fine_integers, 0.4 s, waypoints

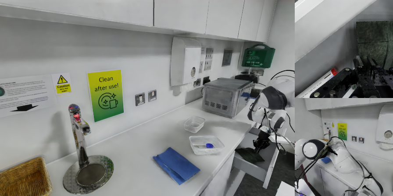R 331 -496 -154, 11 18 -98, 49 84 22, 12. Camera 141 643 539, 75 -58 -32, -61 -79 0
33117,-49580,-15364,8053,29572,3214,1226

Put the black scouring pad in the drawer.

33179,-49396,-15213,8045,29580,3192,403
